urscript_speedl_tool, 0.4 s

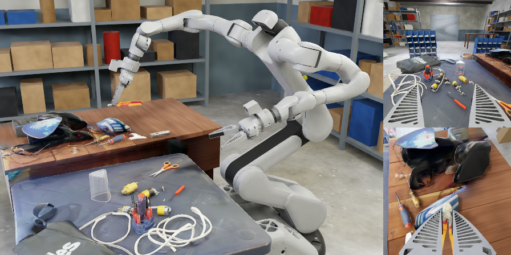R -395 636 2125, -42 90 -10, -22 1 98, 22. L 101 632 1568, -90 33 -30, -32 -1 95, 119. Camera 864, 0 34 94, 100 0 0

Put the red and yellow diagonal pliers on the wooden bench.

speedl(in_tool([-0.031, 0.101, 0.059, -0.01, -0.01, 0.03]), a=5) # right
rq_move(231) # right
speedl(in_tool([0.000, 0.000, 0.000, 0.00, 0.00, 0.00]), a=5) # left
rq_move(2) # left
